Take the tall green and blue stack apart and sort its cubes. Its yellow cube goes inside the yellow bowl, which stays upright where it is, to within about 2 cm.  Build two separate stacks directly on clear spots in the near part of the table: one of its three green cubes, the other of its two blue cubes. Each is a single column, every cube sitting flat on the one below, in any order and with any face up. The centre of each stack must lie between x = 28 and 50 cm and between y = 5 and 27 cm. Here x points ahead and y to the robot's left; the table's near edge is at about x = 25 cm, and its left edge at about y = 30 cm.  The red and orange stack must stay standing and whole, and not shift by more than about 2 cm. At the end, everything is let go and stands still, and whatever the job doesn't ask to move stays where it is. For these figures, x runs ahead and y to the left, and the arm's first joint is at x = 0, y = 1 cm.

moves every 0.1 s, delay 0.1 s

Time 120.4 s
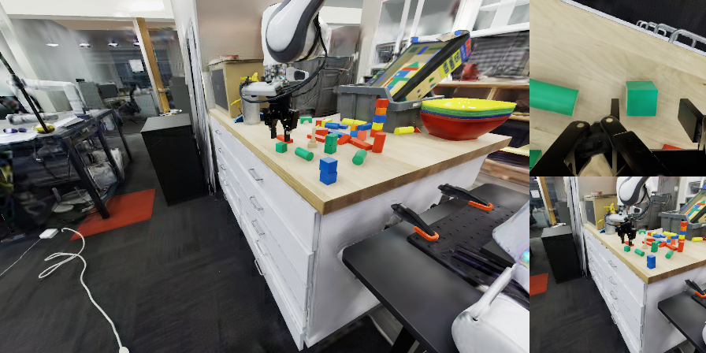C529 R511558408500600500432500573057e590434340

R502498498
R502498498
R501498499
R501498499
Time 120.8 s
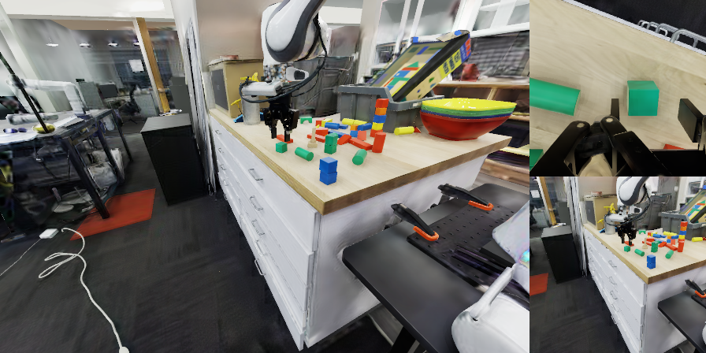C529 R512558408500600500432500573057e590434340

R501498499
R501507499
R501516499
R501523499
R500528499
R499525500
R498519501
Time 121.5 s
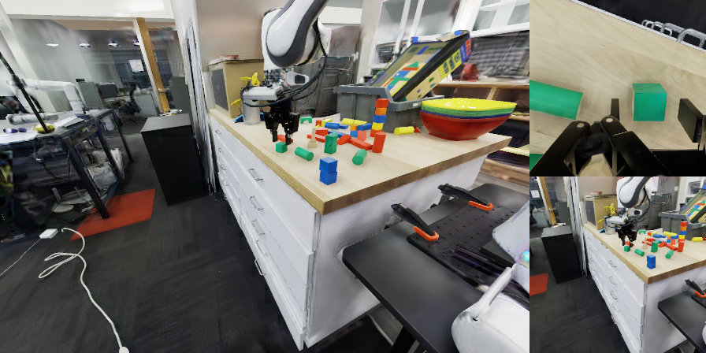C529 R513563407501600498432502573057e589435341

R498513502
R497508503
R497506503503500502500
R497506502503500502500
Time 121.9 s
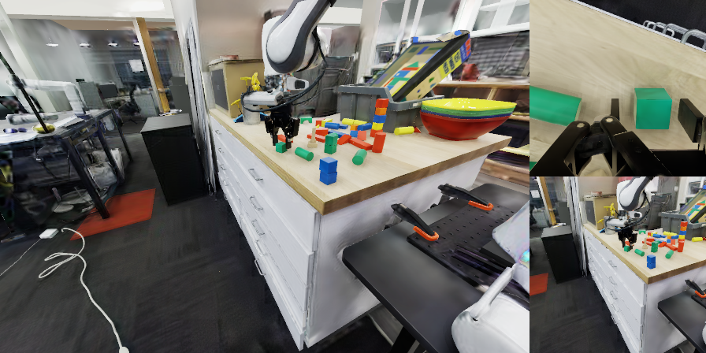C529 R512564408501600498432502573057e588436342

R498506502502500501462
R499506501501500501462
R500505501501501501466
R500503501501501500476
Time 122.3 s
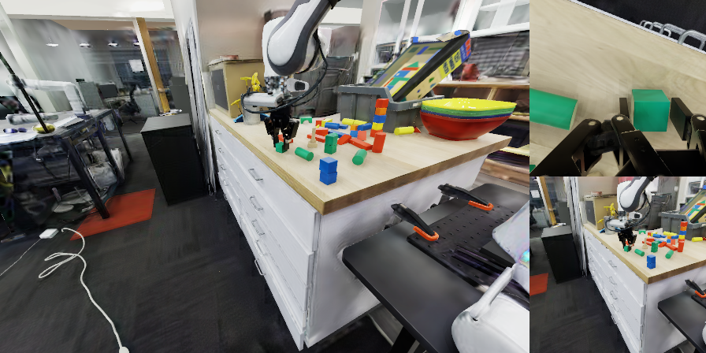C529 R512565408500600500432500573033e588436342

R500501500500501500487
R500501499500501500490
R500501499500501500490
R500501499500501500490
hold
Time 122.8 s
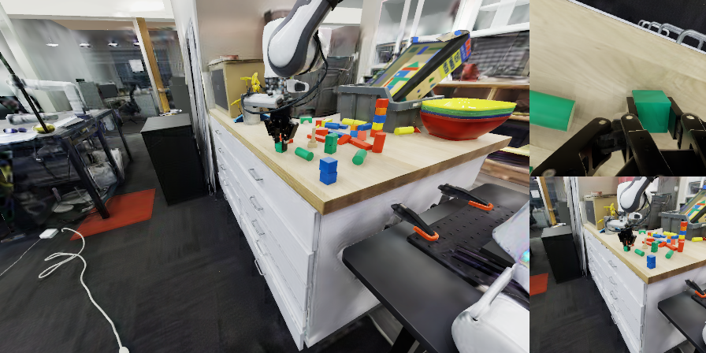C529 R512565408500600500432500573030e588436342

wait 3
R501491499
R501481499
R509459497
R517438495
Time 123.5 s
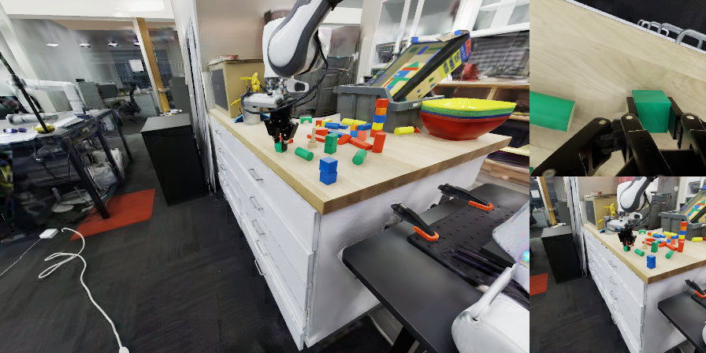C529 R512564408499600501432499573030e589434340

R539430489
R559431483
R578450476
R589469471
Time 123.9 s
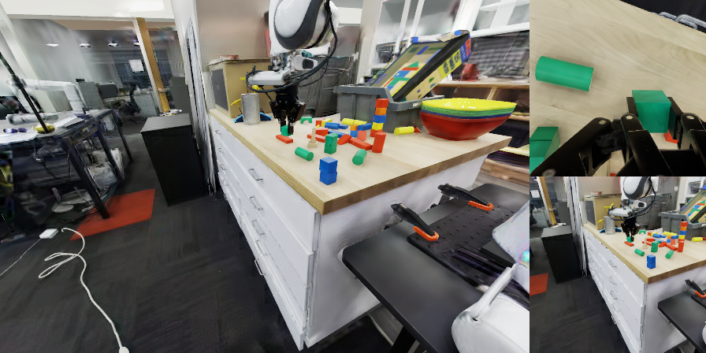C529 R522548408500600503433498575030e597428332

R585485470497499501490
R576494471
R555498477499499502490
R539500482499498503490
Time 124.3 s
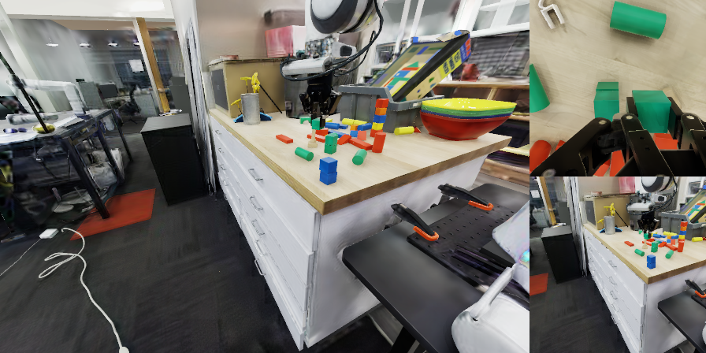C529 R546547402502600501435501576030e607421321

R522501487499498503490
R511501492499497503490
R504498496499498503490
R501495498499498503490
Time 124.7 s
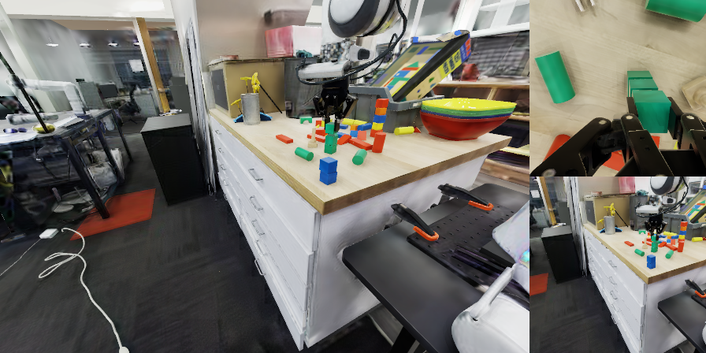C529 R552550399503600500435501576030e610420317

R500493500500498503490
R499492500500498503490
R499491500499498503490
R500491500499498503490
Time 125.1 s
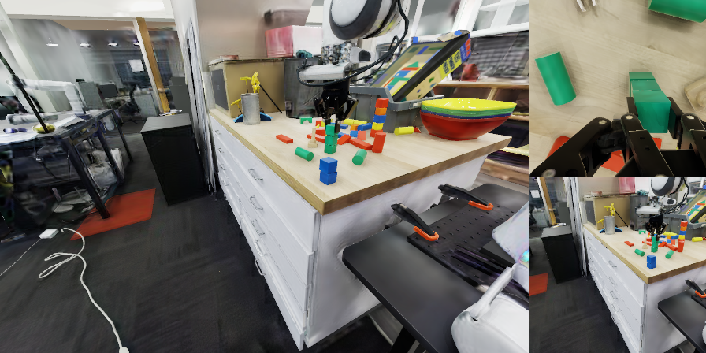C529 R552550399502600501434501575030e610420317

R500491500499498502490
R501494500
R501497498
R500499497
